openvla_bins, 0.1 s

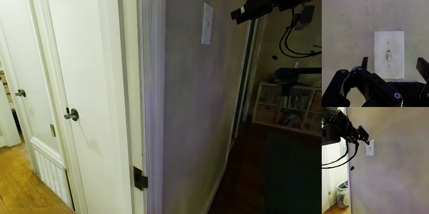R 240 -288 518, -78 17 60, -55 26 -79, 81. Camera 236, 1 -95 -32

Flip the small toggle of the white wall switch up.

130 128 127 128 128 128 255
